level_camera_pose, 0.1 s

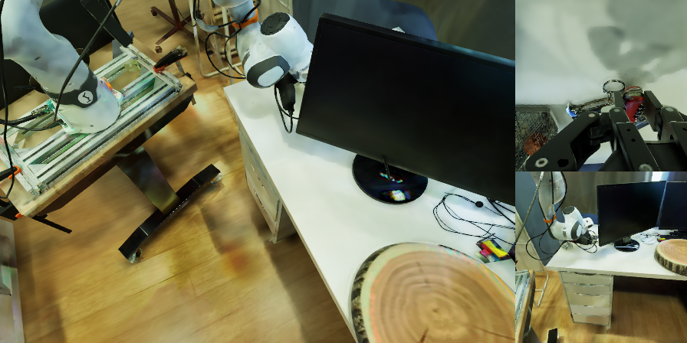R 226 695 611, 58 81 8, -15 1 99, 26. Camera 733, -1 89 45, 100 1 0
R556674403558581508485501599026

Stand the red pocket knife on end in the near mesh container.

R554668403556582508485500599000
